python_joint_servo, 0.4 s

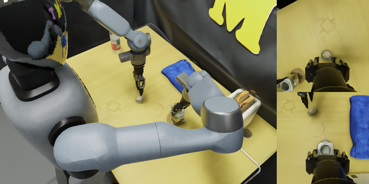R joints 37 63 -93 81 53 -30 -41, 514 -56 70, 0 25 -97, 100 1 1, 62. L joints -50 -53 109 -95 31 -44 23, 437 161 73, -7 -17 -98, 30 94 -18, 50. Camera -30 -500 1026, 37 53 -76, 82 -57 -1
right.servo_j([0.640, 1.095, -1.619, 1.419, 0.929, -0.526, -0.708])
right.gripper.move(0.062)
left.servo_j([-0.875, -0.932, 1.910, -1.663, 0.544, -0.771, 0.402])
left.gripper.move(0.050)

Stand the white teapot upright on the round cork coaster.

right.servo_j([0.667, 1.110, -1.665, 1.420, 0.974, -0.502, -0.687])
right.gripper.move(0.021)
left.servo_j([-0.888, -0.978, 1.935, -1.643, 0.482, -0.768, 0.447])
left.gripper.move(0.049)
